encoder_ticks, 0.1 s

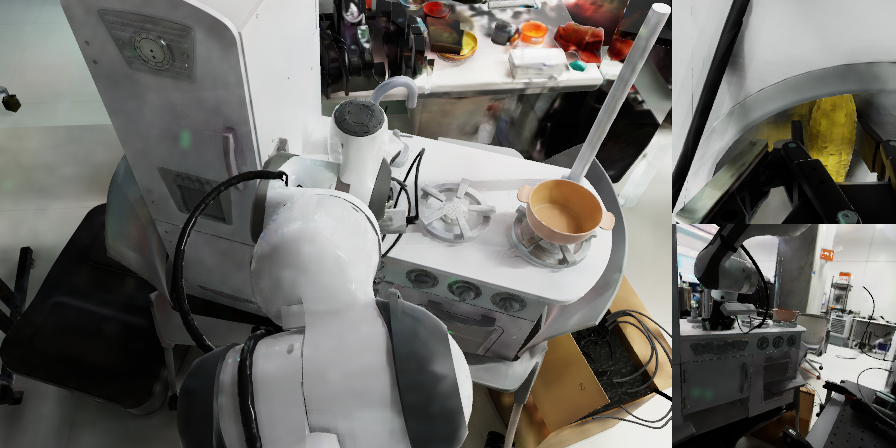R joints 14 56 -19 -77 22 145 -13, 803 -11 218, 27 -2 -96, -2 100 -3, 43. Camera 156 39 1047, 60 -1 -80, -2 -100 0
2206,2683,1828,1168,2296,3695,1902,43

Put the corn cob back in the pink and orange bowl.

2189,2691,1845,1187,2308,3702,1890,3
